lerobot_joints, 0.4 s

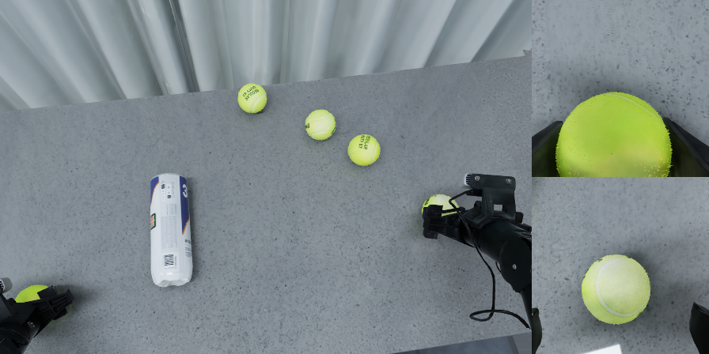R joints -17 69 -52 4 42 -4, 307 -370 97, 55 -13 -83, -24 -97 0, 99. L joints 22 70 -37 -6 26 5, 282 400 32, 53 20 -82, 35 -94 0, 63. Camera 138 3 737, 42 -6 -91, -15 -99 0
{"right_j1.pos": -16.6, "right_j2.pos": 69.5, "right_j3.pos": -52.2, "right_j4.pos": 4.0, "right_j5.pos": 41.5, "right_j6.pos": -4.4, "right_grip.pos": 99, "left_j1.pos": 21.9, "left_j2.pos": 70.5, "left_j3.pos": -37.0, "left_j4.pos": -5.6, "left_j5.pos": 25.9, "left_j6.pos": 5.1, "left_grip.pos": 63}

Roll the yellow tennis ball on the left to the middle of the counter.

{"right_j1.pos": -16.6, "right_j2.pos": 69.5, "right_j3.pos": -52.2, "right_j4.pos": 4.0, "right_j5.pos": 41.5, "right_j6.pos": -4.4, "right_grip.pos": 99, "left_j1.pos": 21.7, "left_j2.pos": 69.0, "left_j3.pos": -39.7, "left_j4.pos": -4.8, "left_j5.pos": 30.0, "left_j6.pos": 4.3, "left_grip.pos": 22}
